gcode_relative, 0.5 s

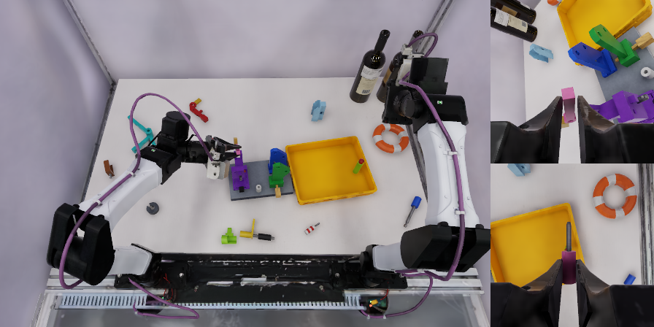R 349 -335 298, 70 -7 -71, -10 -100 0, 13. L 292 57 217, 11 -94 -31, -69 15 -70, 11. Camera -170 12 970, 49 3 -87, 1 -100 -3

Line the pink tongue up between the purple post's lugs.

T1 G91 G1 X0.0 Y0.0 Z0.0 A0.0 B0.0 C0.0 S0.0
T2 G91 G1 X0.1 Y-0.1 Z-0.9 A-0.2 B0.0 C0.2 S0.0
